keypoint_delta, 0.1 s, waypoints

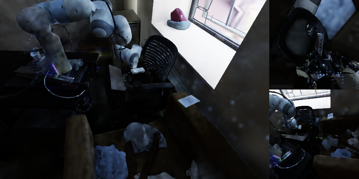R -69 843 1017, -27 95 -15, -73 -30 -61, 34. Camera 868, 0 68 73, 100 0 0

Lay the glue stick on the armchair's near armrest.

R500506499499499501506503506
